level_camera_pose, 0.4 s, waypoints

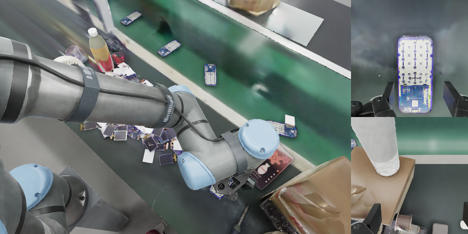R 442 317 -87, 32 88 36, 77 -2 -64, 88. L 159 702 171, -1 100 0, -77 0 64, 58. Camera 749, 0 88 48, 100 0 0
R611579228532588536577498436088 L540675293499600500423500564058

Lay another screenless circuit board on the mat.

L539668314500600499416500554068
